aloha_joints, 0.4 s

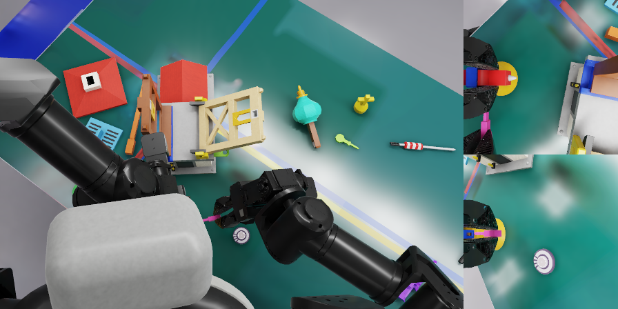R joints -12 -49 45 -137 -161 -44 -72, 241 -69 71, -13 48 -86, -96 -27 0, 9. L joints 66 170 46 -136 -156 -36 36, 237 30 90, 1 1 -100, 27 -96 -1, 22. Camera 78 -111 1114, 29 2 -96, 6 -100 0
[1.144, 2.963, 0.807, -2.370, -2.726, -0.628, 0.632, 0.24, -0.206, -0.857, 0.788, -2.393, -2.812, -0.768, -1.253, 0.10]

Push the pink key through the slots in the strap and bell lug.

[1.144, 2.963, 0.807, -2.370, -2.726, -0.628, 0.632, 0.00, -0.215, -0.842, 0.808, -2.400, -2.795, -0.785, -1.256, 0.00]
